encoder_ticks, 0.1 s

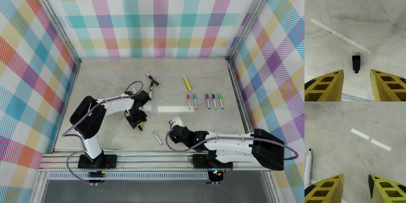R joints 67 61 17 -10 24 29, 161 -109 50, 59 33 -74, 49 -87 0, 33. L joints -41 103 63 -53 10 -74, 201 90 36, -16 -10 -98, 55 -83 -1, 36. Camera -169 1 952, 50 1 -87, 0 -100 -1
2807,2742,2243,1934,2318,2384,33,1583,3217,2762,1449,2163,1202,36

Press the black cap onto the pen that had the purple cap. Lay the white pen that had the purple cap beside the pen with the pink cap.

2903,2804,2291,1922,2398,2473,34,1583,3217,2762,1449,2163,1202,37
